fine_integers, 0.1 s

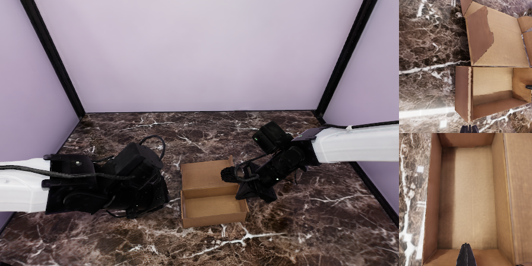R 239 -108 61, -6 60 -80, 100 7 -3, 0. L 201 93 115, 43 -40 -81, 11 -87 49, 0. Camera -87 1 580, 76 0 -65, 0 -100 -1
23941,-10827,6143,-17763,-18934,-5645,0,20138,9266,11510,25960,2993,5472,0

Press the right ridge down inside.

24038,-10800,6543,-17770,-18962,-5785,55,20140,9284,11525,25956,2987,5483,0
